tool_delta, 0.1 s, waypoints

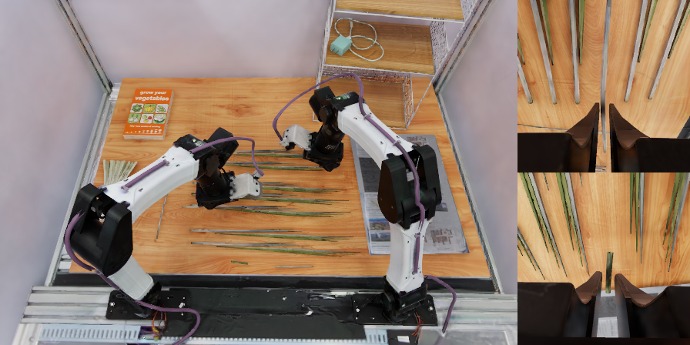R 179 879 535, -17 99 1, 15 2 99, 12. L -139 869 411, 17 99 -2, 2 -2 -100, 5. Camera 960, -2 86 50, 100 2 0

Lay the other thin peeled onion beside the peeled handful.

R500500500500500501496 L499503497499500500498
